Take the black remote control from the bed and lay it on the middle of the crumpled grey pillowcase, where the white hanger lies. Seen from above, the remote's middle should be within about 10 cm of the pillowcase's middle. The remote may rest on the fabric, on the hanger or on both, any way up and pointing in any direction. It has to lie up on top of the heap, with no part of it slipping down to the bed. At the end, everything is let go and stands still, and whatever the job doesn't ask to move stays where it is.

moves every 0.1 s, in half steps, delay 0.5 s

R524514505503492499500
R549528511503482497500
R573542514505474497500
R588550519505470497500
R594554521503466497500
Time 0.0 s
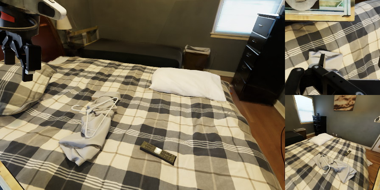C533 R416545341464593493421474556088e382479241

R572542518501474496500
R572538518501472496500
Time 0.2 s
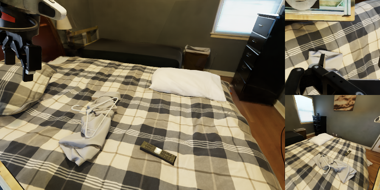C533 R417546341465593493420474555088e382479241

R575536521503470497500
R587538523506466495500
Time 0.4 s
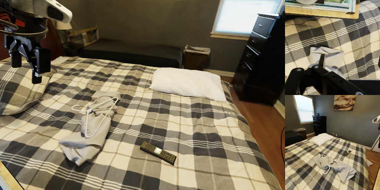C533 R421549342466594493417474549088e384477243

R571530520503474497500
R575534521503474497500
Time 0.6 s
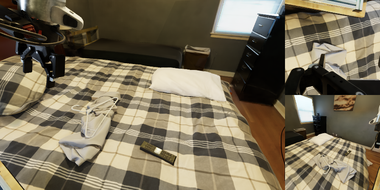C533 R428553343467594493414474543088e386475246

R579536523504470495500
R589542524504466495500
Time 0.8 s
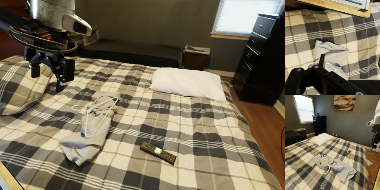C533 R432556344469595491411474538088e389473249

R574532519501474496500
R575536521501474496500
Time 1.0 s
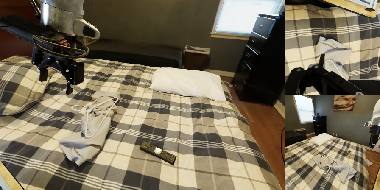C533 R437559345470595491408474531088e391471252

R581540523502470494500
R591546524504466495500
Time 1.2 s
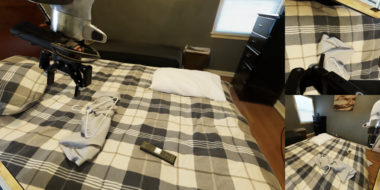C533 R441562346471595491407474525088e394470255

R573536521501474496500
R576538519501474496500
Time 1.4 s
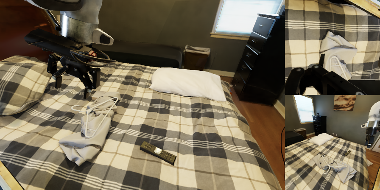C533 R447565347473596490405475518088e396468259

R581542523504470495500
R589548524504466495500
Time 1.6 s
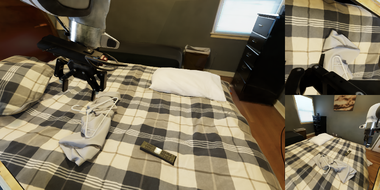C533 R452569349475596490404476511088e399467263

R574538519501474496500
R578542520501474496500
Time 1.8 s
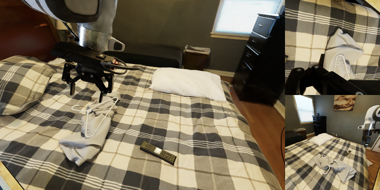C533 R456571350476597490403477505088e401466266

R581544521502470494500
R591550524504466493500
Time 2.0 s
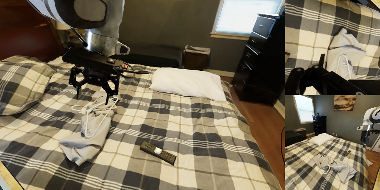C533 R461574351477597489403477500088e404466270

R574540519502474494500
R576544518502472494500
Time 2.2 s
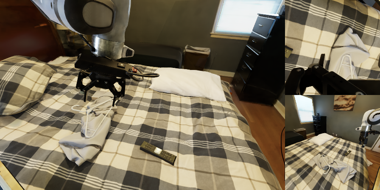C533 R466578352479597490403478492088e407465274

R579548521502470494500
R587554523504468495500
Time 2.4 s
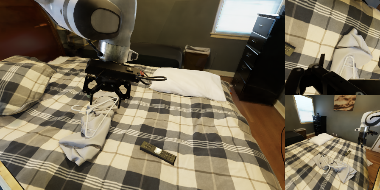C533 R470581353480597489403479487088e409465278

R571544520503474497500
R573550523503474497500
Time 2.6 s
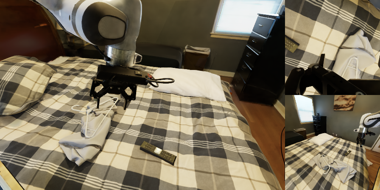C533 R475584354482598490404480480088e412465282

R573552527505472497500
R581560529508470496500
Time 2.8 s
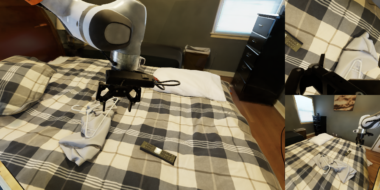C533 R479587355484598489405482474088e414466286

R568548523507478498500
R571554522507476498500
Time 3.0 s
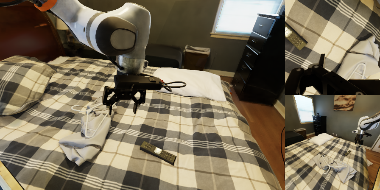C533 R485591356486598489407483466088e416466291

R574556523507474498500
R580562525507470498500
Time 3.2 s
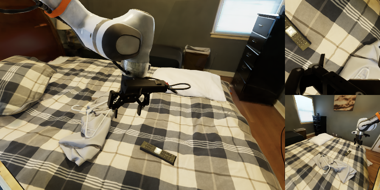C533 R489594357488599489409485461088e419467295

R567552521507476498500
R566558523507476498500
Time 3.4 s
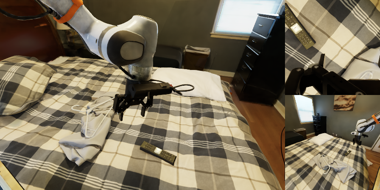C533 R493598358490599489412486454088e421469299

R568564525507474498500
R573570529507470498500
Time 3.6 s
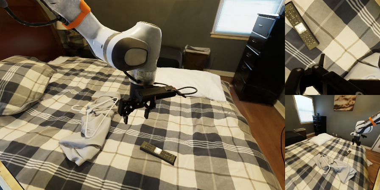C533 R497602359491599490415487449088e424470304

R561558525507476498500
R561564525507476498500
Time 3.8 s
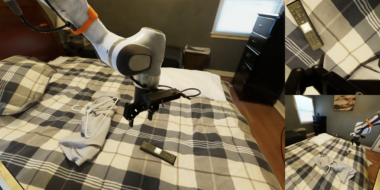C533 R502606360493599491419489443088e426472307

R563570526509474497500
R567576527509470497500
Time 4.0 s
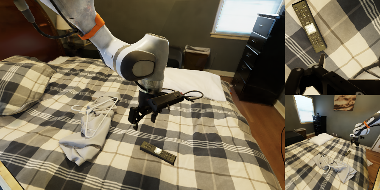C533 R506610360494599491422490438088e429475311

R556562522507476498500
R554570521507476498500
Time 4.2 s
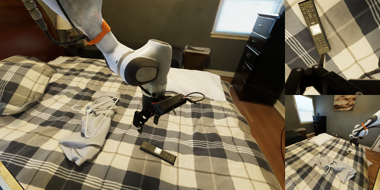C533 R510614361495600492426491433088e432477315

R551576524509474497500
R550580526511472497500
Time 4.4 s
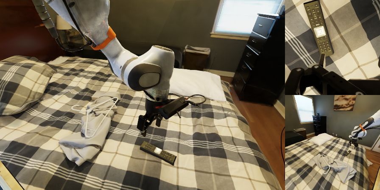C533 R513619362496600493431492428088e435480318

R543570522509478499500
R538566518506486500500
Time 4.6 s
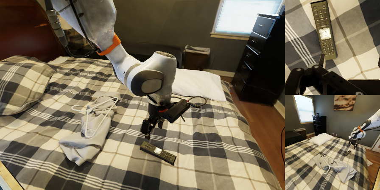C533 R516624363498600494436494424088e439483320

R532558518506492500500
R528550519506494500500
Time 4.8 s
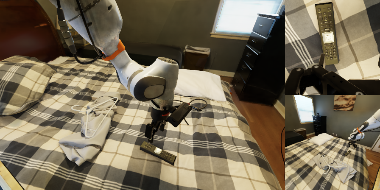C533 R519628363499600495440495420088e442487322

R524544518504496499500
R520538517
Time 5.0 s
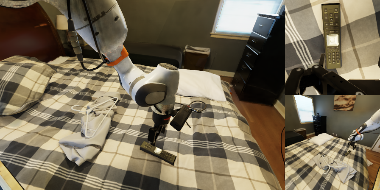C533 R522634364500600496446497416088e445490324

R518532516
R518528516
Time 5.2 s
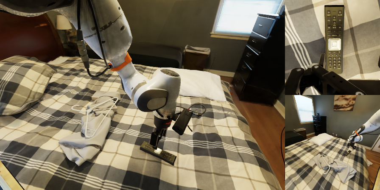C533 R523639364500600497449497414088e448493325

R519524514506500500500
R519524512506500500500
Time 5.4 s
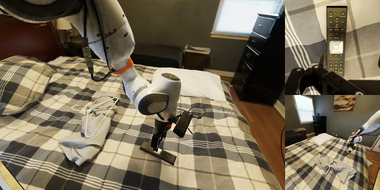C533 R524642365500600497450497414088e450496326

R517524512506500500500
R515518511
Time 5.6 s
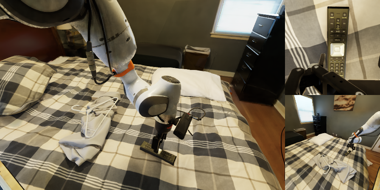C533 R525645365500600497450497413088e451498327

R515512513
R513508512
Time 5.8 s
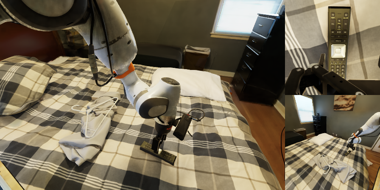C533 R525646365500600496450497413088e452499327

R512504514
R513504512
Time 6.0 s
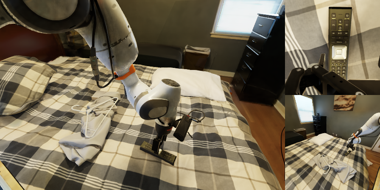C533 R526648365500600497450497413088e453500328

R511504512
R510504509
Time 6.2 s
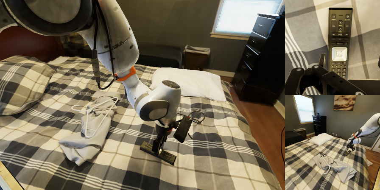C533 R526649365500600497450497413088e453501328

R507504504
R503504503
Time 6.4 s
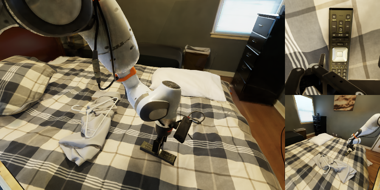C533 R526649365500600497450497413088e454501328

hold
hold
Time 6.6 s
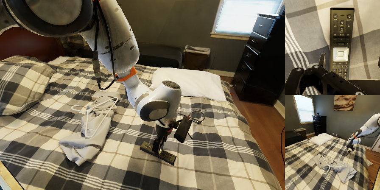C533 R526649366500600498450498413088e454502328

hold
hold
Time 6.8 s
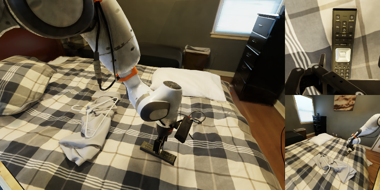C533 R527650367500600499450499413088e454502328

hold
hold
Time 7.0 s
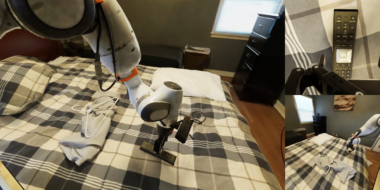C533 R528650367500600499450499413088e455503328

R491514508
R483530516
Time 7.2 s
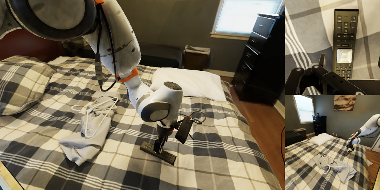C533 R527650367500600499450499413088e455503328

R480546517
R483552516
R490550512
R498534508
R500528506
R503522505
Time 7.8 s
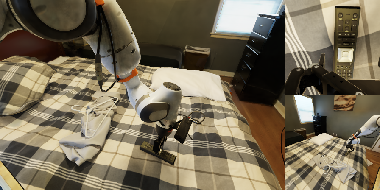C533 R526652368500600500451500413088e455504328

R503520505
R501520504
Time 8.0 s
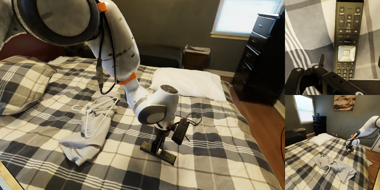C533 R524655369499600500451500413088e456506329

R501522504
R501522504
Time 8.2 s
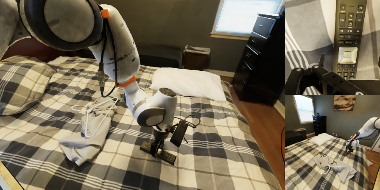C533 R524658369499600500451499413088e456508330

R501520504
R501514504
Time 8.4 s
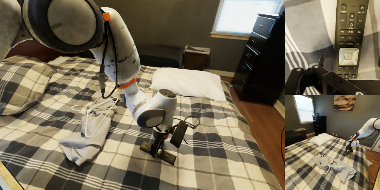C533 R524660369500600500451499413088e457509331

R501508503
R501504503
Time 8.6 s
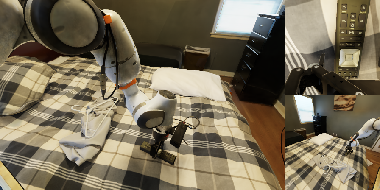C533 R524661369500600499451499413088e457510331

hold
hold
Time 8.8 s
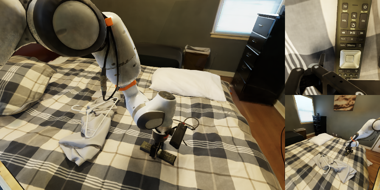C533 R524663370500600499452499413088e457511331

hold
hold
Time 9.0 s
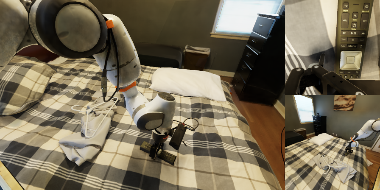C533 R524664370500600499452499412088e458512332

hold
hold
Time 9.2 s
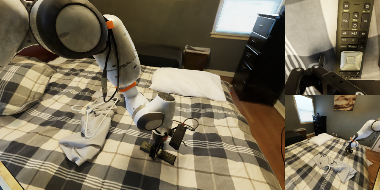C533 R524664370500600499451499413088e458512332

hold
hold
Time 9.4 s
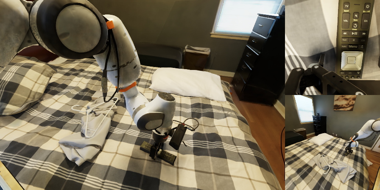C533 R524664370500600499451499413088e458512332

R502500501500500500460
R500500500500500500460
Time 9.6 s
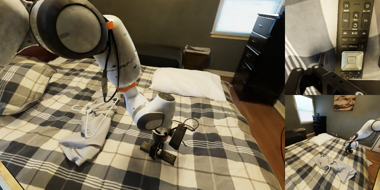C533 R524664370500600499450499413088e458512332

R500500500500500500460
R500500500498500499460
R500500500498500499460
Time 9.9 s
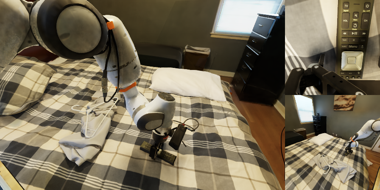C533 R524664370500600499450499413088e458512332

R500500500498500499460
R501500498498500499460
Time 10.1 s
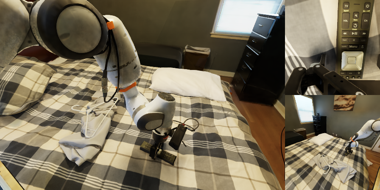C533 R524664370500600500450500413079e458512332

R501500498498500499460
R501500498498500499460
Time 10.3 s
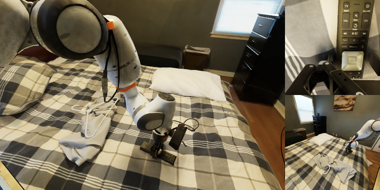C533 R524664370500600500450500414059e458512332

hold
hold
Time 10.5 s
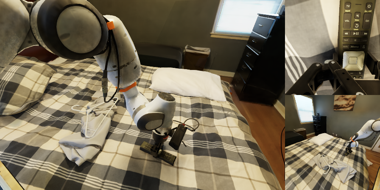C533 R524664370500600500450500414050e458512332

hold
hold
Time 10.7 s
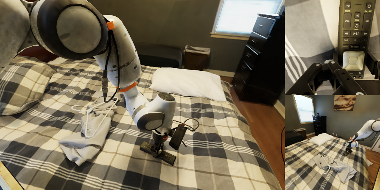C533 R524664370500600500449500414050e458512332

R496476501
R491452503
R466418521500514500490
R441386534500528500490
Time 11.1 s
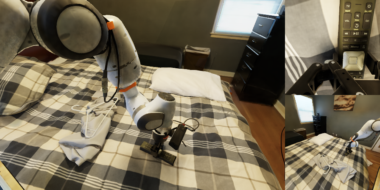C533 R524664370500600499449500414050e458512332

R419384540499534502490
R404392539499536504490
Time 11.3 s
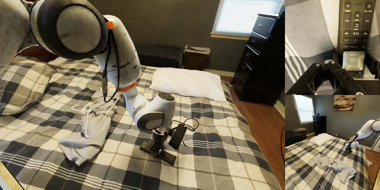C533 R524664370500600499449499414050e458512332

R400408532498534506490
R423436512498526506490
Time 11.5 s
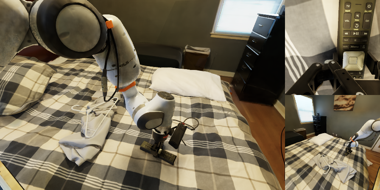C533 R524663371501600499449500414050e457511333

R426448508499526504490
R425452512499528504490
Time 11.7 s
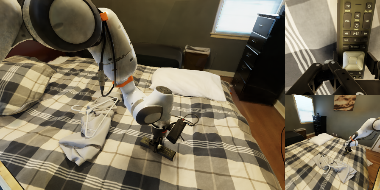C533 R523657375503600499443500418050e453508334

R416450522499530504490
R430456516501522504490
